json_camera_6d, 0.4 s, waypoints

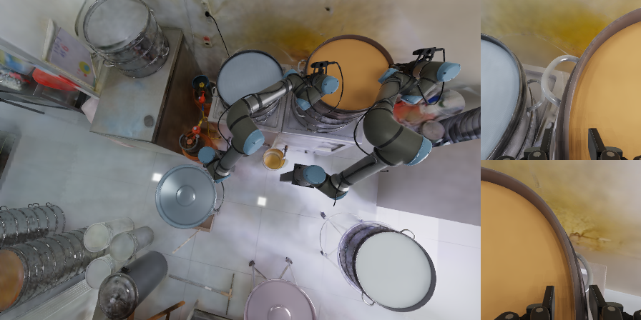R 940 -576 950, 2 -60 80, 99 -8 -8, 35. L 434 -536 993, 2 -60 80, 99 -8 -9, 35. Camera 1308, -10 -14 -99
{"right": {"position": [0.940, -0.576, 0.950], "rotation": [-0.117, -0.795, -0.595, 0.993, -0.082, -0.085], "gripper": 0.035}, "left": {"position": [0.434, -0.536, 0.993], "rotation": [-0.118, -0.794, -0.596, 0.993, -0.082, -0.088], "gripper": 0.035}}

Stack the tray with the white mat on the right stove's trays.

{"right": {"position": [0.931, -0.575, 0.912], "rotation": [-0.097, -0.796, -0.598, 0.995, -0.054, -0.090], "gripper": 0.041}, "left": {"position": [0.424, -0.549, 0.958], "rotation": [-0.096, -0.797, -0.597, 0.995, -0.053, -0.089], "gripper": 0.040}}
